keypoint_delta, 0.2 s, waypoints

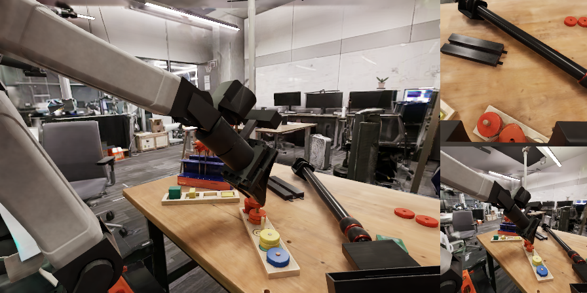R 68 206 432, 60 68 42, 56 1 -83, 32. Camera 276, -1 21 98, 100 3 0

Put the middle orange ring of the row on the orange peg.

R501503501516503473479503526
